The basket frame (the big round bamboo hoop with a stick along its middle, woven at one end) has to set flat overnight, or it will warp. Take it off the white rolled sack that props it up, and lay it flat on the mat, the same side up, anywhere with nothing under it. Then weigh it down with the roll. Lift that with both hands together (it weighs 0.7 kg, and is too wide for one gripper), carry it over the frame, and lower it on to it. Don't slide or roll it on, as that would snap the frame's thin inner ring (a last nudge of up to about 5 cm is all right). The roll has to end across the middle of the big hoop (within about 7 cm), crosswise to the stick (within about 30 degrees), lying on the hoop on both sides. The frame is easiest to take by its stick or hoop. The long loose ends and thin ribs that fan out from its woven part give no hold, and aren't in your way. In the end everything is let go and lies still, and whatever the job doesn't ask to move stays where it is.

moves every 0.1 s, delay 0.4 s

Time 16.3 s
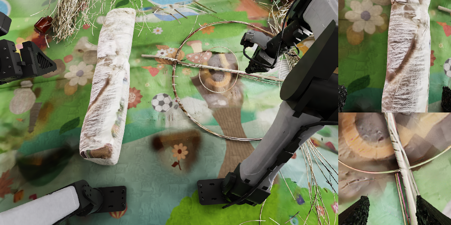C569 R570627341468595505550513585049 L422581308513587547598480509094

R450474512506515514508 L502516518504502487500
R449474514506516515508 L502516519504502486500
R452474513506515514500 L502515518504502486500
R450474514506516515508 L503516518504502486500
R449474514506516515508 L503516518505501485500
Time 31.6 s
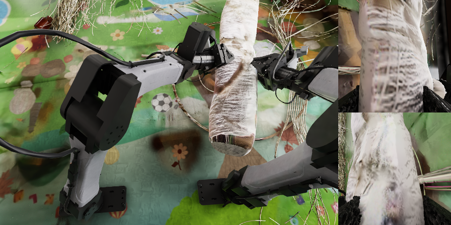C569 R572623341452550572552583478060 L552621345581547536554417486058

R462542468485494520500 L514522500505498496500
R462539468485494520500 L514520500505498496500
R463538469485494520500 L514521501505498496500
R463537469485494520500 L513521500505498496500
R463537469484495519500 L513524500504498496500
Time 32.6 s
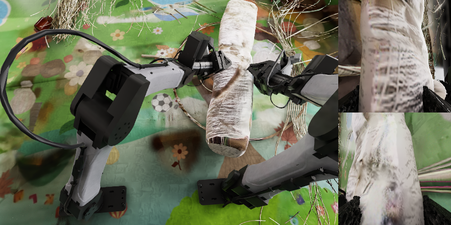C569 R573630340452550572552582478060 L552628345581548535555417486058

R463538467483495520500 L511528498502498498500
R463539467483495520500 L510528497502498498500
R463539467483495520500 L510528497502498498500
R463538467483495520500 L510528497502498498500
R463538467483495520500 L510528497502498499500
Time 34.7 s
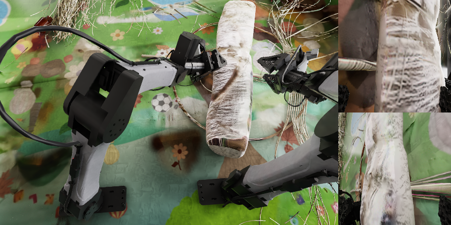C569 R583622340454548575556581482090 L544629346579551533556418491090

R501471480490500509500 L482451509503498501500
R495495478487501512500 L481473513502496502500
R491519475483501515500 L480494518501493504500
R487539474480502518500 L480514522500491505500
R489544476479503518500 L480523525499489506500
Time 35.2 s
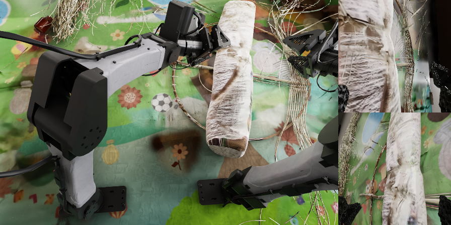C569 R591599342456545578562578490090 L541604345584545530551415484090

R491542478481503516500 L480521526501489505500
R492542478481503516500 L480520528501489505500
R492541479482503515500 L483519526502489505500
R491538482483502514500 L488519521501491505500
R490531487486501512500 L495518514501493504500
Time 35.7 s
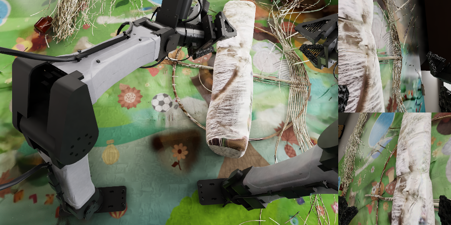C569 R591591342456544578564577493090 L541595342586543526548414482090

R492521490489500508500 L499517510501495503500
R494511493493500505500 L500514507500497502500
R496504495496500502500 L500510504
R498501498 L501505501
hold
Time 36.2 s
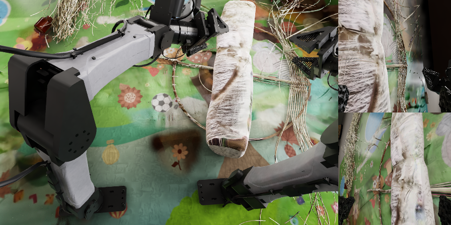C569 R591599338453547574555582483090 L537596347583545532551416484090

L501500498
L501501498
L500501498
L500502498
L500501498
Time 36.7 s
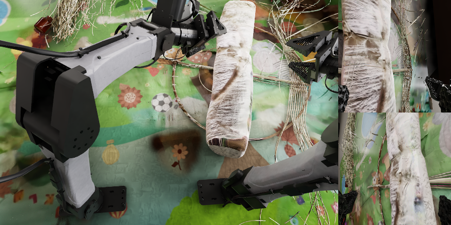C569 R589601336451550572553582479090 L536599349582546535553417485090

L500501498
hold
hold
hold
hold
hold
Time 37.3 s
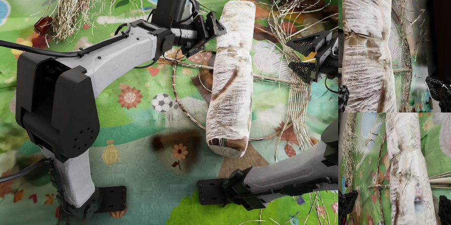C569 R589601336451550572553582479090 L536600349582546535553417486090

hold
hold
hold
hold
hold
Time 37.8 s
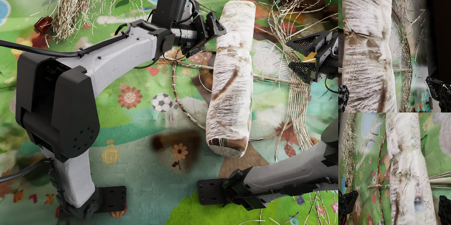C569 R589601336451550572553582479090 L536600349582546535553417486090

hold
hold
hold
hold
hold
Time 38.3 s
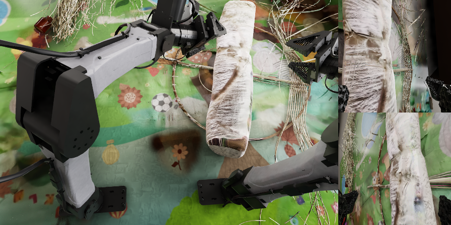C569 R589601336451550572553582479090 L536600349582546534553417486090

done
